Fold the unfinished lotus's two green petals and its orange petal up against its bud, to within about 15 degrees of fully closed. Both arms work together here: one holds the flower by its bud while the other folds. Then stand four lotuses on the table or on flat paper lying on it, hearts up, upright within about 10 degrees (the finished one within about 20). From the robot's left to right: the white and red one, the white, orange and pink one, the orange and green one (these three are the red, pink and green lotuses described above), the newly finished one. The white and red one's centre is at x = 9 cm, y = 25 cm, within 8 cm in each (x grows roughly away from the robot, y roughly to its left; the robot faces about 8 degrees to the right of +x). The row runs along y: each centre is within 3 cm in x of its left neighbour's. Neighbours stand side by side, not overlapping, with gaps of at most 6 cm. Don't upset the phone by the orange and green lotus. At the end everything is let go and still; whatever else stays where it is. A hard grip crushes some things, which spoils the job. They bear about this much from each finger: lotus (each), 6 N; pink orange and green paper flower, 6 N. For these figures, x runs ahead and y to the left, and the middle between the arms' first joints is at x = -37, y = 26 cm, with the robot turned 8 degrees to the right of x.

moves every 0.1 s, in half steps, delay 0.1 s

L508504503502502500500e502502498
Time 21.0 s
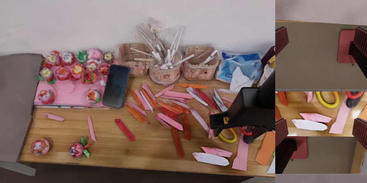C562 R550658296499600500600501493088e572627249 L324659296501600499600499494087e294630258

L527518512506508500500e508508493
L556536522510518497500e515518487
L586550528516526497500e523526480
L614558530522534494500e528530474
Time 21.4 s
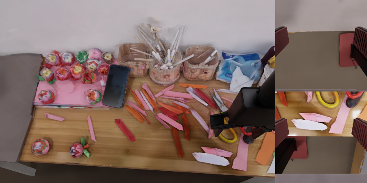C562 R550659296499600500600501493087e572627249 L335665301503600508598499480087e297633255

L642560526525542492500e534534465
L664556518529550492500e539536461
L683544501533556488500e541538457
L697526482535556483500e541538451
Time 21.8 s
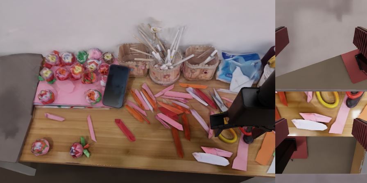C562 R550659296499600500600501493087e572627249 L365674306514596525586500449087e303639249

L700508463535556481500e543534451
L693488448535554481500e541530451
L676474435531548480500e537524455
L648464435525540480500e529520462
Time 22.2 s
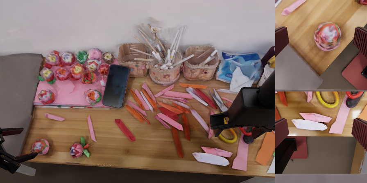C562 R550659296499600500600501493087e572627249 L407674298540583538558509419087e312647237

L608466444519528485500e518510475
L565480459507512487500e485492517
L525494482500500494500e441472574
Le418466612
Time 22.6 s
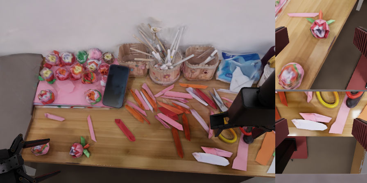C562 R550659296499600500600501493087e572627249 L427668287555574538542515411087e325653219

L496502502e416464614
Le418466610
Le414464615
Le414464617
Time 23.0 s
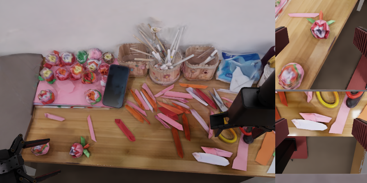C562 R550659296499600500600501493087e572627249 L427668288555574539542516411087e326653219

Le414464617
L502510504500500500467
L504520506500500500467
L505524508500500500476e464494527
L505526508e457490537
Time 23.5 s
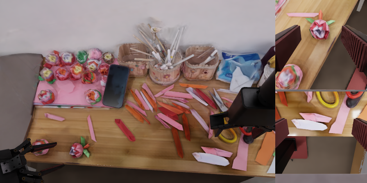C562 R550659296499600500600501493087e572627249 L428670288555574539543515411053e324653219

L499526512502502502506
L503524510
L503524508
L504524506e479492520
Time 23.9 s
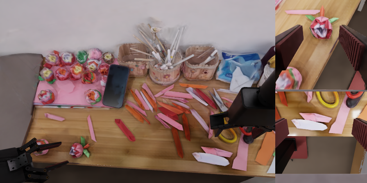C562 R550659296499600500600501493087e572627249 L429675290555573539543515411052e318652223

L502516504e478492528
L500514506502504502500
L503514508
L505514508
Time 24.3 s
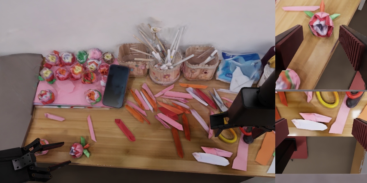C562 R550659296499600500600501493087e572627249 L429679291556574539542515411052e315651225

L504514506
L504512504
L506510504e497496514
L506508506e495496516
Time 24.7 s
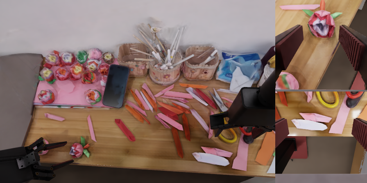C562 R550659296499600500600501493087e572627249 L430682292556574539542515411052e315651226

L502506504
L502506502
L504506504
L504506504
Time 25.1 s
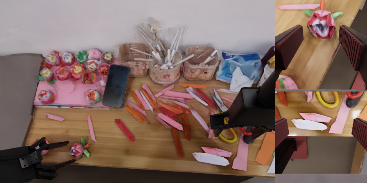C562 R550659296499600500600501493087e572627249 L431683293555574539542515410052e314650227

L504504504
L504504504
L502504502
L502504502e497496512
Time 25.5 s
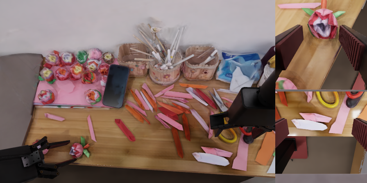C562 R550659296499600500600501493087e572627249 L431684294555574539542516411052e314650228

L504504502e497496514
hold
L502502502500500502493
L502502502500500500493
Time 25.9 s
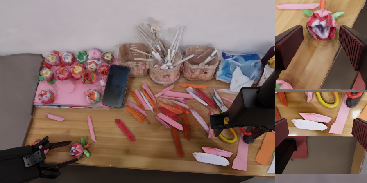C562 R550659296499600500600501493087e572627249 L432684294555574539542516411052e314650229

L502502502500500500495
L502504502
L504504502
L502504502
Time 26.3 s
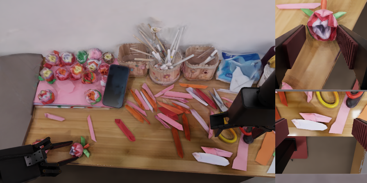C562 R550659296499600500600501493087e572627249 L432685295555574539542516411045e314650230

L502504502
L502504502
hold
hold
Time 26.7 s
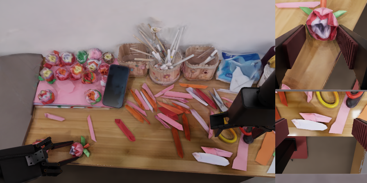C562 R550659296499600500600501493087e572627249 L433686295555574539542516411045e315650230

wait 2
L506502502500500500495
L510502501500500500495
L508502499500500500491
L502500500500500500494
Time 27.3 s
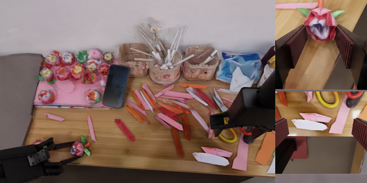C562 R550659296499600500600501493087e572627249 L434687295555574539542516411038e315650230

hold
hold
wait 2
L502490500
L502480500
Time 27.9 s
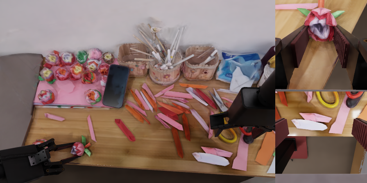C562 R550659296499600500600501493087e572627249 L434686295554574539542516411034e316650230

L510480503500502498500
L518486505500504496500
L520490505498504496500
L523494506498504496500e502492524
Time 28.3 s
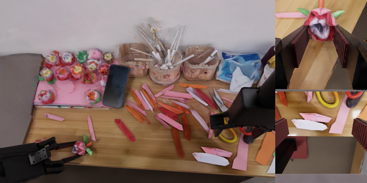C562 R550659296499600500600501493087e572627249 L437683295557574537540514409034e318649233

L525496508498504496500e502492524
L523498506500504496500
L523496506500504496500
L523498506498504496500
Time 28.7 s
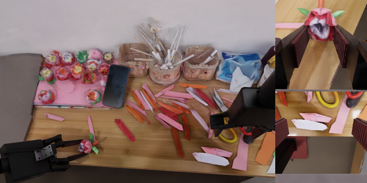C562 R550659296499600500600501493087e572627249 L442682296560572534538512408034e319649236

L525496506498504496500
L525496506498504496500
L525494506498504496500
L525496506498504496500e504490524
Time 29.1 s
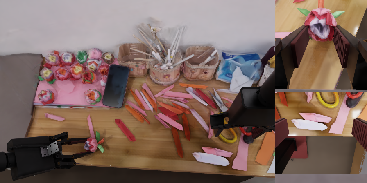C562 R550659296499600500600501493087e572627249 L447682297563571531535510407034e321648239

L525496506500504496500e502490524
L523496508500504496500
L523496506498504496500
L523496506498504496500
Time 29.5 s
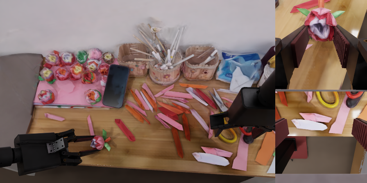C562 R550659296499600500600501493087e572627249 L452681298566570528533507406034e322646243

L525496506498504496500
L525496506498504496500
L523496506500504496500
L523496506500504496500
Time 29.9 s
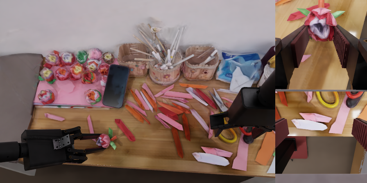C562 R550659296499600500600501493087e572627249 L457680300568568525530506405034e324645246

L525498506498504496500e506488524
L525496506498504496500e506488526
L523496508498504496500
L523496506498504496500
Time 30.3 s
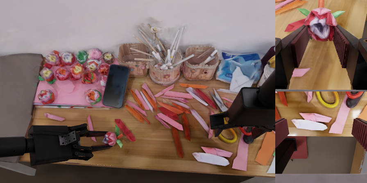C562 R550659296499600500600501493087e572627249 L462679301571566522527503404034e326643250

L523496506498504496500
L523496506500504496500
L514496505
L512496503498502498500
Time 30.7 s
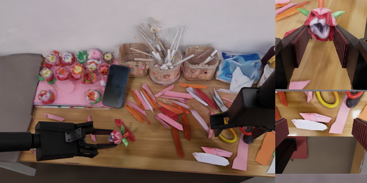C562 R550659296499600500600501493087e572627249 L466679302573565520524502403034e328642252

L516494503498504498500
L514494505
L512494503498504496500
L512494501498504496500
